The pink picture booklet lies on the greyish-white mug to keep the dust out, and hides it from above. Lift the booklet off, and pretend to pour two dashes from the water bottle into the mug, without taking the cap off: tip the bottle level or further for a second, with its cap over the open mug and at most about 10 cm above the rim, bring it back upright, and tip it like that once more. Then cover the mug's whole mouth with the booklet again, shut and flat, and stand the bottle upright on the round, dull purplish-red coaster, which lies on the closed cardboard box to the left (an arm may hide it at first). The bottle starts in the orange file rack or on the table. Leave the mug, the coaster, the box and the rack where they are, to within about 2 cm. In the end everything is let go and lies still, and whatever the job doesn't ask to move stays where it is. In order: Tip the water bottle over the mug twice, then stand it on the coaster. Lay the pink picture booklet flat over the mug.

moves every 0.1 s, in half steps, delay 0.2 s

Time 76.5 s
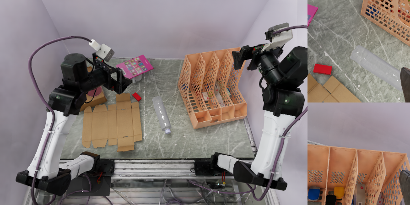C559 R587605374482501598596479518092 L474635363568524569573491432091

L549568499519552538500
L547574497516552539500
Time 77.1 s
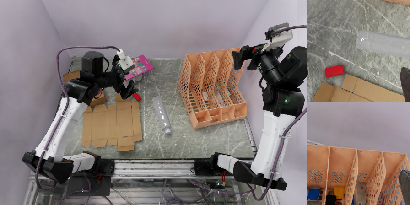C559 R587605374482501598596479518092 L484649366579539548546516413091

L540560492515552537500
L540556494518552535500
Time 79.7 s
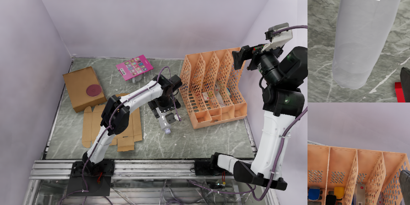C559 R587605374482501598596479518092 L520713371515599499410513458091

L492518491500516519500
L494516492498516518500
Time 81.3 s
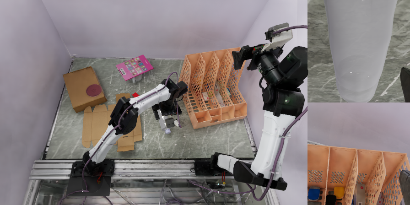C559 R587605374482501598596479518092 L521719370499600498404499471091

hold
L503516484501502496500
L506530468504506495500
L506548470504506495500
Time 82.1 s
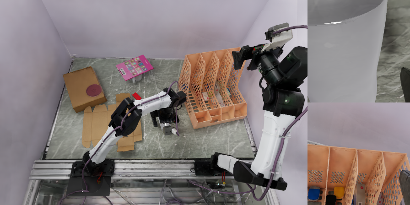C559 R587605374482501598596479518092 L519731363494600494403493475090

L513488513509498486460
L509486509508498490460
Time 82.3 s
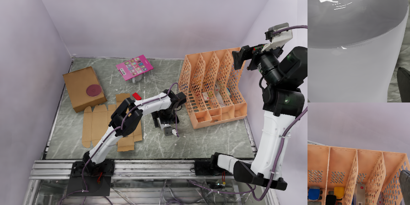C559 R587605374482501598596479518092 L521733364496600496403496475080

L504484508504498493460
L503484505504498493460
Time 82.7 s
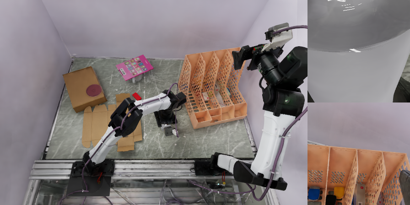C559 R587605374482501598596479518092 L521733364498600498403497476058

L492428512501488490490
L490420511501488490490
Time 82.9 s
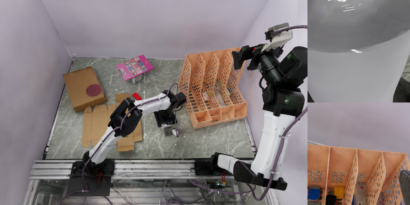C559 R587605374482501598596479518092 L521733364499600498403498476058

L478402514501480484490
L467392516501476477490
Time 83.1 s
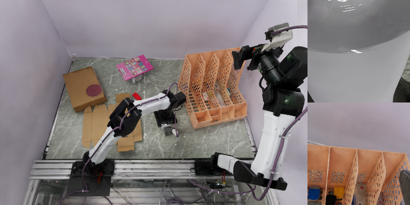C559 R587605374482501598596479518092 L521731365500600498403499475058

L460392514499472472490
L443402513497468470490
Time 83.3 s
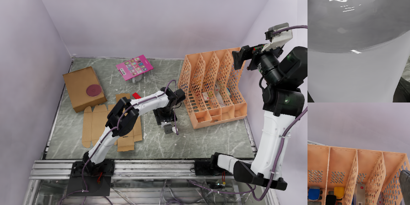C559 R587605374482501598596479518092 L520726366503600499404503472058

L433420511496464467490
L447446508494470473490
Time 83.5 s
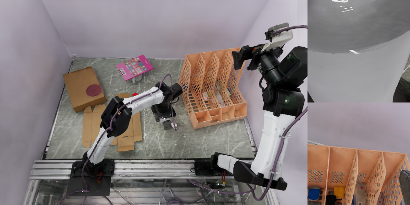C559 R587605374482501598596479518092 L517718368510600501406510466058

L453448514496470467490
L460442520500468462490
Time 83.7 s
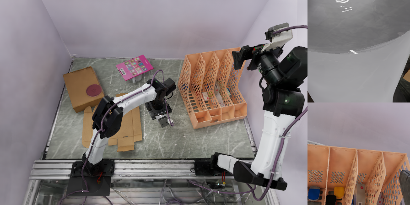C559 R587605374482501598596479518092 L510712368515599500410514458058

L469452517501474465490
R485512508502498494500 L461440521502470463490
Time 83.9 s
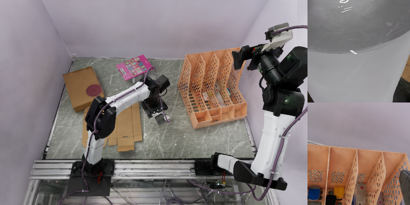C559 R587605374482501598596479518092 L506710368520598501414518452058

R470526515506496489500 L464434526503470459490
R470526515506496489500 L472446520502474463490
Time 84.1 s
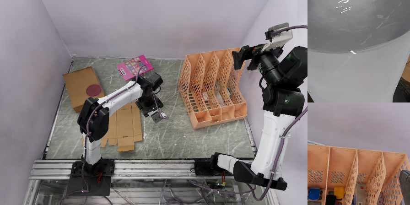C559 R587606374482502598596479518092 L501707369526597502419523446058

R466520520515498482500 L465444522502472463490
R465508524524500479500 L469442523503472459490
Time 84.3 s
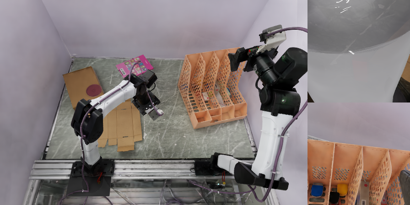C559 R583611375478505598595478522092 L496703370532594505425529441058

R465506522526500479500 L476450521502476463490
R460508527527498477500 L470446526503474461490
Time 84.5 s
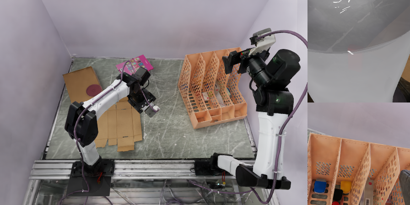C559 R580615377476506597594475524092 L492700372538592508431534436058

R462504532529502476500 L471444530503472459490
R470498528528502478500 L478452527503476461490
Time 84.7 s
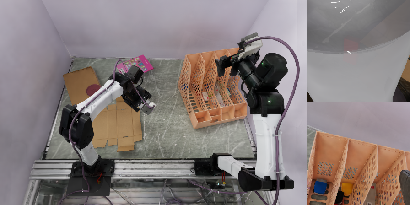C559 R575619378473506596591470528092 L488697373543590511438538431058

R461504529528500478500 L475452532503474459490
R465504530531500477500 L478450535504474457490
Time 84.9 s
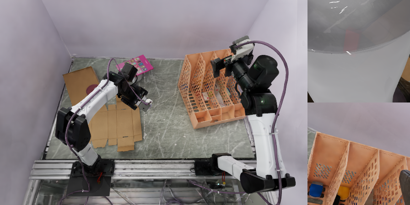C559 R571623381471505596589465529092 L484695374548587514446542427058

R470500528530502480500 L485454533505478460490
R461506529530498479500 L482452536506476458490
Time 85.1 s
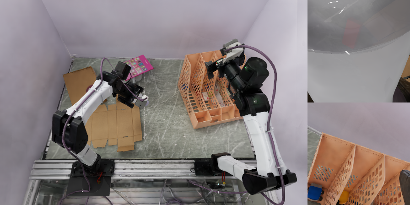C559 R567627383469504595586459529092 L480693375552583518455545423058

R462504532532500479500 L483450539508476456490
R464504532529500482500 L488454536507478460490
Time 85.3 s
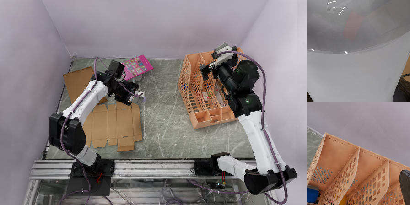C559 R563631385467503595583453530092 L477691377556580522464547420058

R458514537528498480500 L484452541508476458490
R458516539528498480500 L485450546508476456490
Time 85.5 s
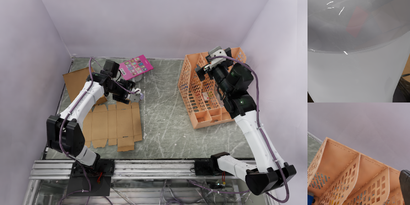C559 R560633387466500594580447529092 L474690379560576526473550418058

R463512534525498481500 L488454542510480459490
R459518535525496481500 L483452545510476459490
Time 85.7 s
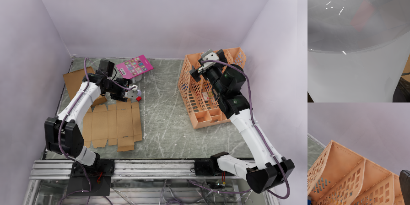C559 R556637389464499593576442529092 L471689381562572530482551416058

R458518537527496482500 L484448547512476458490
R462514532527498484500 L487450544511480460490
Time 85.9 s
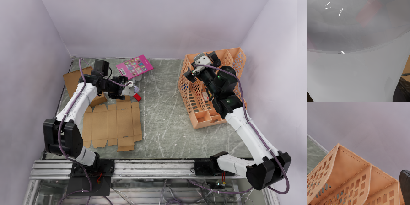C559 R552641391461499592572437530092 L468688383565568535492552415058

R457520534525496481500 L484448549514478458490
R457520534527496482500 L483446551515476456490
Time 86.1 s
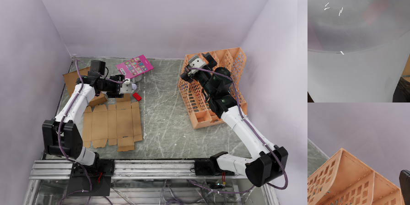C559 R549645394459498591568433529092 L465687385566564540501552414058

R463512530527496484500 L487448546515480461490
R460522533525496483500 L484446549516478459490
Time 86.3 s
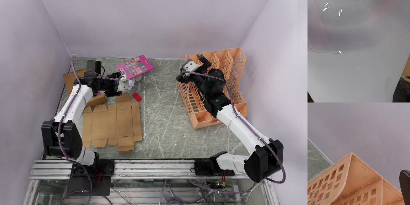C559 R545649396457498590564429529092 L463687387567559545511551415058

R455524533525494481500 L482442555518478460490
R461516529524494485500 L485444550517480461490
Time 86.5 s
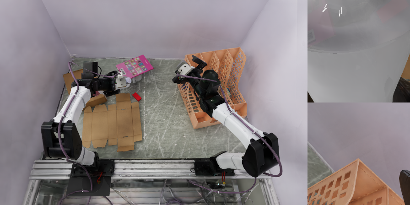C559 R542653399455497589559424528092 L460687389568554550521550416058

R458526530525492483500 L482444553517478461490
R456528532525492481500 L482442555518478460490
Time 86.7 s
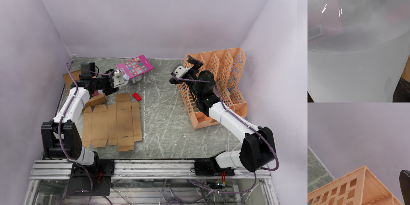C559 R538657402453497588555421526092 L458686392567550555531549418058

R457518528527492484500 L483444551518480464490
R453528528525490481500 L478444554518478464490
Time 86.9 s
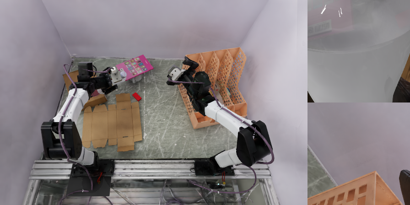C559 R536661404452497588550417525092 L456686394566545560540547421058

R451530528525488481500 L477446558517476461490
R458520526524490485500 L478452554516480465490
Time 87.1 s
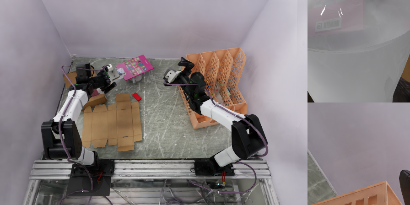C559 R533666407450498587545414524092 L454685397565540565549544424058

R455526527525490483500 L472458558516476465490
R452522530527488484500 L469464561516474465490
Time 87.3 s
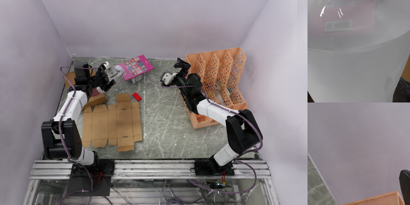C559 R530671409448498585540411522092 L452683399563534569556541428058

R457508528526488485500 L470470558515476469490
R453512533527488484500 L465470562513472468490
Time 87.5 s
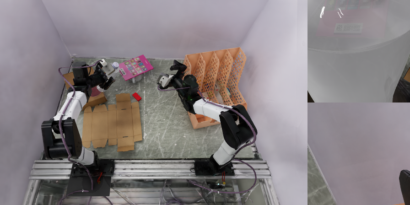C559 R527677411446500584534409522092 L450682402562529573563537432058

R450502536530488485500 L459466564513468466490
R453488535531488489500 L463464559514470471490
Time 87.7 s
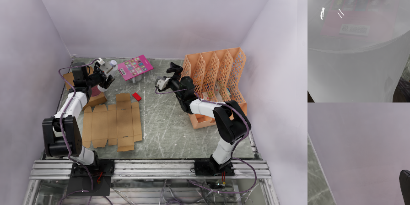C559 R524684413444503583528406522092 L449682404559525577570532436058

R452502537530488487500 L461468561515468469490
R452510537530486485500 L458468562515466467490
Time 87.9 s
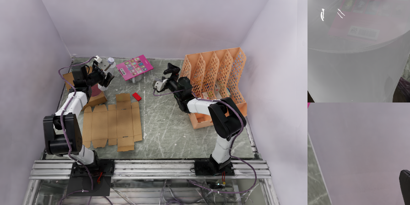C559 R521687416442503581522404519092 L447682407555522581576527441058

R456500536529488489500 L459468558516470472490
R457506534527488488500 L458468558516470472490
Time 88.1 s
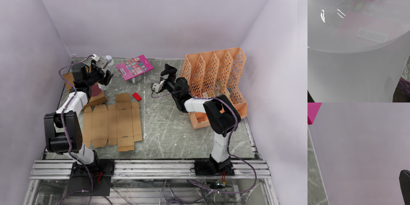C559 R519692418440504580517403517092 L445682410551519584581522446058

R463500530525490489500 L459466552515472473490
R463490530527490490500 L462464551517474474490
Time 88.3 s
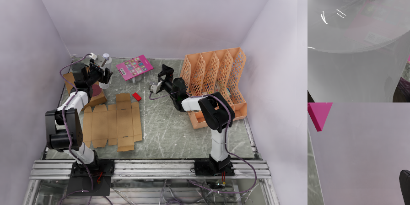C559 R516697421438505578512402515092 L443683413546516588586517452058

R466490527524490491500 L466462546518476479490
R475482519520492496500 L470460539518482485490
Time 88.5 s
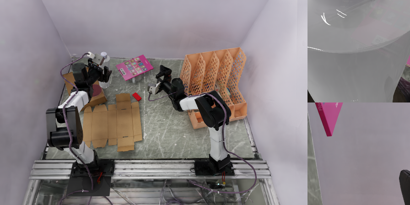C559 R514700423437505577507401513092 L441683415541514590590512457058

R477480518520494498500 L473458537518482485490
R480478516517494499500 L473458535519484487490
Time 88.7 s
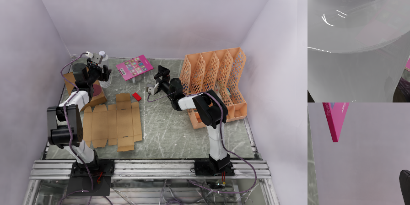C559 R512702424435505576504401510092 L440684417538513592592507461058

R480476516517494499500 L475458538519484487490
R480480516515494499500 L475458536519486487490
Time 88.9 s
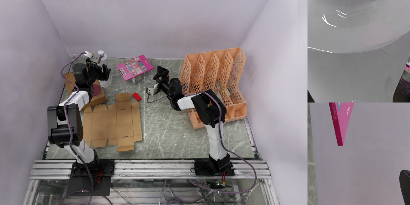C559 R512703425435506575502400509092 L439684418535512593593505464058

R482482515515496501500 L477454537519486487490
R482482517515496501500 L477452537521486488490
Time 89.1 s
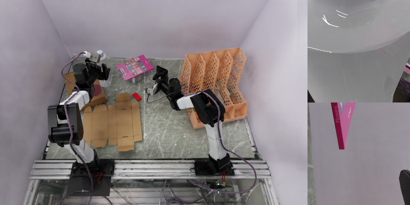C559 R511704426434506575500400508092 L438685419532512594594502467058

R484486516515496501500 L477448537520486490490
R485478512514496503500 L480446534522490492490
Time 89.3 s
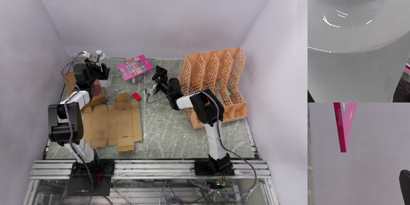C559 R510705426433506574499400507092 L437685419530512595595500470058

R488472511514496503500 L485444531523492495490
R491466509513498504500 L488442530522494497490
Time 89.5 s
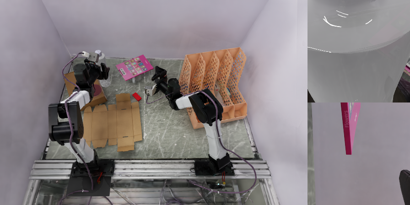C559 R509707427433506574498400506092 L436686420528512595596498472058

R491464509513498506500 L488440530524496497490
R491466509513498506500 L490442528523496499490
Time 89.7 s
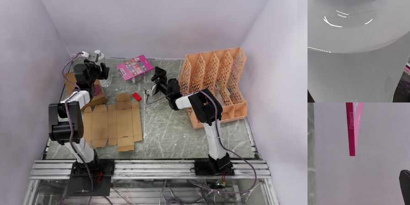C559 R509707427433507574497400506092 L436686420527512596596497473058

R491466509513498506500 L490442528523498499490
R493470508511498506500 L492446525522498499490
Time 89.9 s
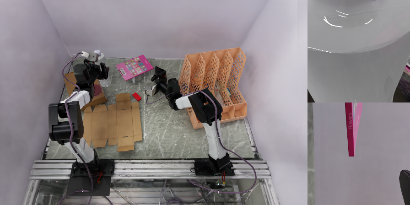C559 R509707427433506574497400505092 L436686421526511596596497474058

R497480503506500502500 L493456515517498499490
R498492499 L494470506513498500490
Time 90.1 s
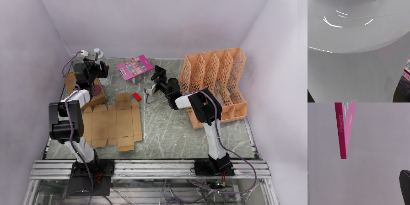C559 R508705428432503574498400502092 L435684423526508596597497474058

L495484503506498500490
L496494501
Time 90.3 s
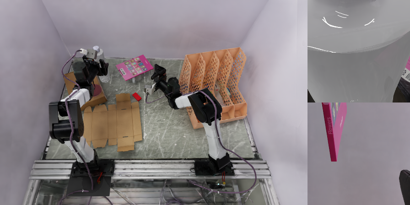C559 R508703428432501573499400500092 L435680424526504597597498474058

hold
hold
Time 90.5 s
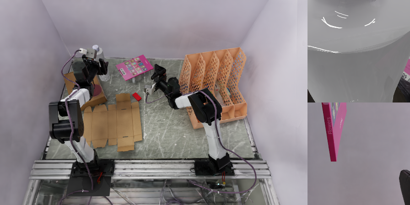C559 R508703428432501573499400500092 L435679424525502597597499475058

hold
hold
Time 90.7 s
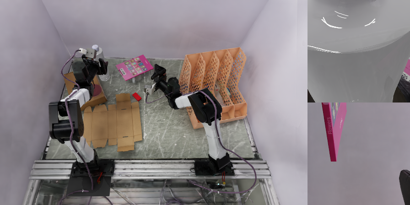C559 R508703428432501573499400500092 L435679424525501597597499475058

R484510511498500499493
R472518522498500499493
R456528536496500499486
R451548540493502496491
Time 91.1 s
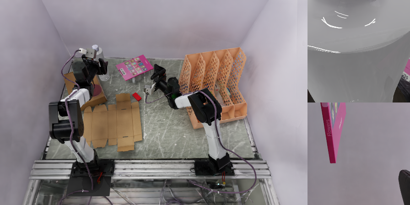C559 R507702429432500573500400499088 L434679424525501597597499475058

R454558544489504494479
R459556546489504494485
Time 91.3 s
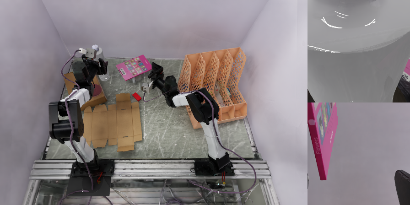C559 R502701431431497572501400497080 L434679424525501597597499475058

R472544541489504494479
R482538534491504495489
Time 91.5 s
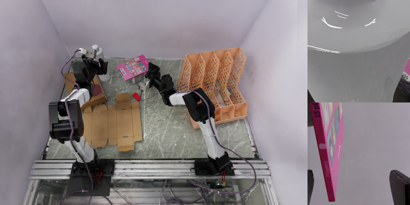C559 R498704435430498572500400498068 L434679424525501597597499475058

R495532522491506495460
R500530513491504495460
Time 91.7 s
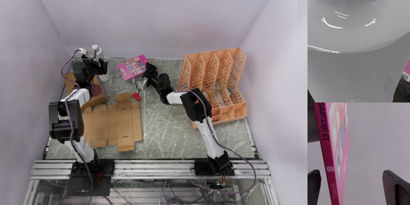C559 R495705438430499572500400498057 L434679424525501597597499475058

R504532506491504495460
R504526506495504496480
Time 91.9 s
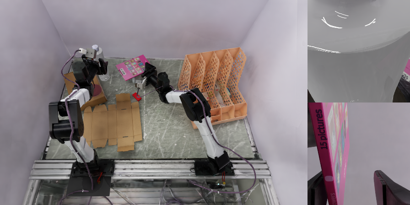C559 R494706439431499572500400499032 L434679424525501597597499475058

R504520506496504499490
R504512506498504499494
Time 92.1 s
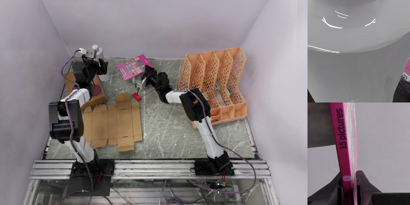C559 R494707439431502572498400501008 L434679424525502597597499475058

R505512504498504499494
R505512504498502499494
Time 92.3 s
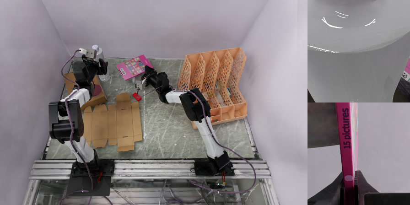C559 R494708439431502572498400501006 L434679424525502597597498475058

R510482501500502500494
R516452501501500503494
